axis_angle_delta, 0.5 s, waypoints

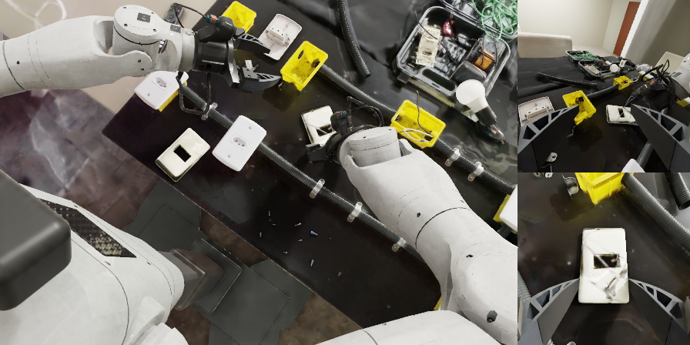R 451 -133 13, 27 35 -90, 79 -61 0, 73. L 467 59 167, 60 -68 -42, -64 -72 26, 90. Camera 134 -152 826, 20 14 -97, 58 -81 0

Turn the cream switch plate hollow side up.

right position: -0.2 0.1 3.4; rotation: 0.79 0.48 -0.38 14.7; gripper: 5.6
left position: 0.0 -2.5 -0.8; rotation: -0.85 0.50 0.17 17.8
